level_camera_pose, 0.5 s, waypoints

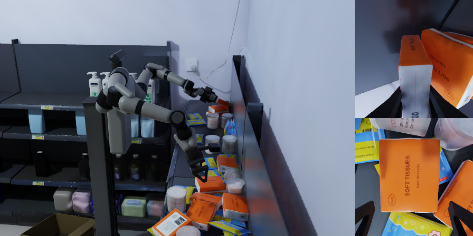R 101 700 1245, 37 93 5, 15 0 -99, 89. L 248 664 2176, 74 52 42, -46 85 -25, 28. Camera 788, 0 34 94, 100 0 0
R525675561537593505515500401089 L562666794574552542454585475028

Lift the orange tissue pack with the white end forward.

R524676560537593505515500401090 L563665793574552542454585475000
